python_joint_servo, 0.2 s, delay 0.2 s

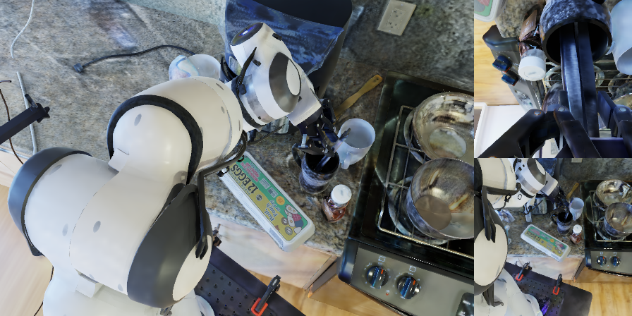R joints -34 -10 41 -139 -43 127 113, 486 -58 198, 13 -61 -78, 98 20 1, 35. Camera 9 -141 1040, 35 25 -90, 59 -81 0
arm.servo_j([-0.590, -0.170, 0.722, -2.434, -0.745, 2.215, 1.973])
arm.gripper.move(0.035)

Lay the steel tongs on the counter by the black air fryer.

arm.servo_j([-0.600, -0.175, 0.723, -2.447, -0.781, 2.218, 1.974])
arm.gripper.move(0.000)
